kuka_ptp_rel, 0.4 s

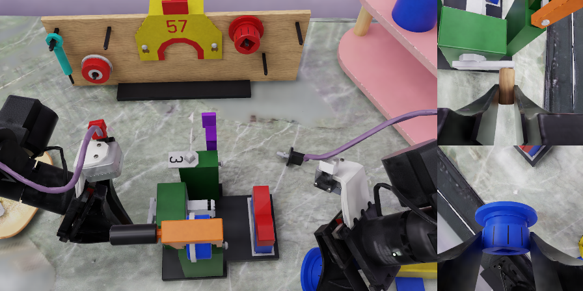R joints 23 59 45 -54 -29 -12, 145 -160 130, 12 58 -81, 68 -64 -35, 54. L joints -11 85 54 -54 61 62, 208 131 126, -12 -87 -48, -94 -5 34, 19. Camera 5 -10 706, 51 1 -86, 1 -100 -1

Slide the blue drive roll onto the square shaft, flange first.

R: PTP_REL {A1 -2.47, A2 3.03, A3 0.23, A4 11.33, A5 -9.27, A6 -6.72}
R: GRIP(41.9)
L: PTP_REL {A1 0.04, A2 -0.04, A3 -0.05, A4 -0.07, A5 0.01, A6 0.09}
L: GRIP(6.4)
